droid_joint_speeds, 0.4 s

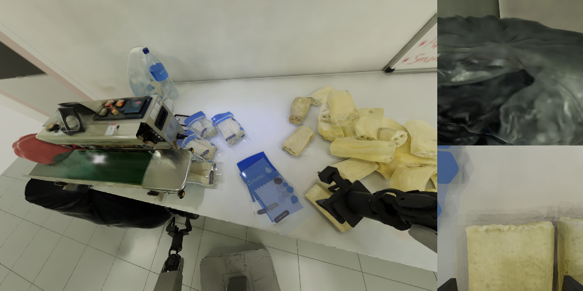R joints -68 -92 95 120 -80 -47 -4, 423 -415 63, 29 15 -95, 45 -89 0, 61. L joints -19 4 0 -75 2 -12 0, 452 254 -280, 93 1 -37, -1 -100 -4, 89. Torso joints -322. Base. Camera 420 -145 554, 50 9 -86, -15 -97 -19

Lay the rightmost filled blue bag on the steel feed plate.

[-0.14, -0.06, -0.16, 0.14, 0.03, -0.21, -0.02, 0.30, 0.00, 0.00, 0.00, 0.00, 0.00, 0.00, 0.00, 0.01, 0.000, 0.000, 0.000, 0.000]
